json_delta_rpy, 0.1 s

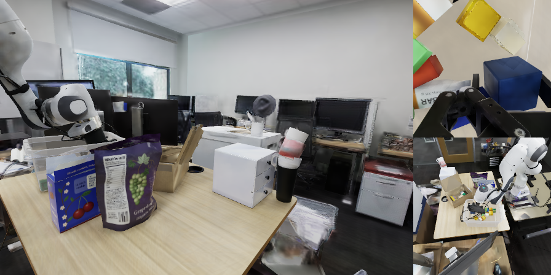R 548 206 36, 26 -13 -96, 93 -22 29, 71. Camera 126 -591 351, 80 56 -21, 58 -82 4

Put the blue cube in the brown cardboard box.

{"arm": {"position": {"x": -2.1, "y": 0.4, "z": 0.8}, "rotation": {"roll": 0.3, "pitch": 1.9, "yaw": 0.1}, "grip": 0.79}}
